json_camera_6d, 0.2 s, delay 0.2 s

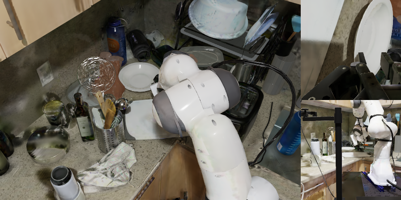R 24 -64 1360, -48 -8 87, -37 -88 -28, 28. Camera 1206, 0 -68 -73
{"arm": {"position": [0.024, -0.064, 1.360], "rotation": [-0.796, 0.459, -0.395, -0.372, -0.885, -0.281], "gripper": 0.028}}

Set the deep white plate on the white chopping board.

{"arm": {"position": [0.034, -0.055, 1.379], "rotation": [-0.845, 0.394, -0.362, -0.331, -0.916, -0.224], "gripper": 0.028}}
